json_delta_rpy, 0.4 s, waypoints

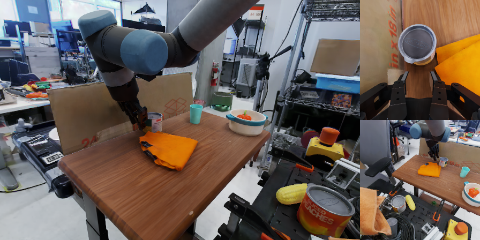R 711 80 50, 11 -41 -90, -99 2 -13, 34. Camera 258 408 283, 60 -71 -37, -74 -67 7

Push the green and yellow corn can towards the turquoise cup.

{"arm": {"position": {"x": 2.7, "y": -31.6, "z": -6.5}, "rotation": {"roll": 0.1, "pitch": -0.2, "yaw": -0.2}}}
